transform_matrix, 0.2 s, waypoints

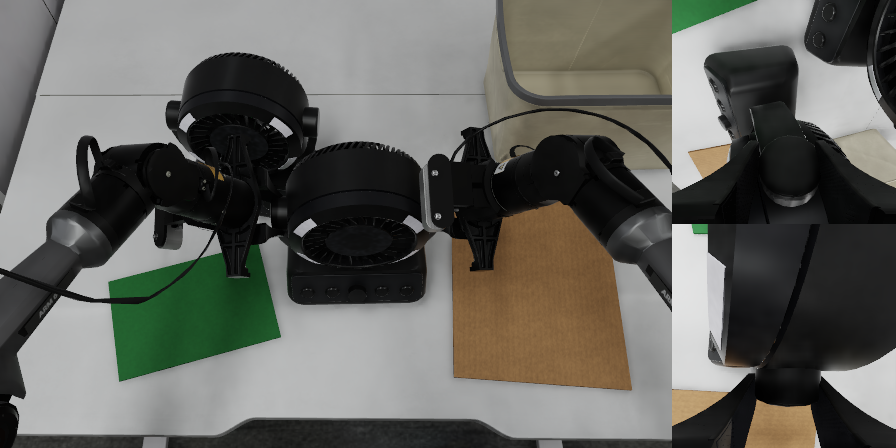R 353 -114 204, 26 41 -87, 95 3 30, 39. L 344 100 202, 27 -44 -86, 96 3 29, 38. Camera 0 3 854, 45 2 -89, 2 -100 -2
right matrix: -0.155 0.953 0.262 0.353 0.911 0.035 0.412 -0.114 0.383 0.302 -0.873 0.204; gripper: 0.039
left matrix: 0.100 0.957 0.271 0.344 0.898 0.030 -0.439 0.100 -0.429 0.287 -0.857 0.202; gripper: 0.038

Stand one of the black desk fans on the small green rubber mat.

right matrix: -0.199 0.950 0.240 0.342 0.902 0.082 0.424 -0.080 0.384 0.301 -0.873 0.204; gripper: 0.020
left matrix: 0.060 0.955 0.290 0.323 0.902 0.073 -0.426 0.134 -0.428 0.287 -0.857 0.201; gripper: 0.020
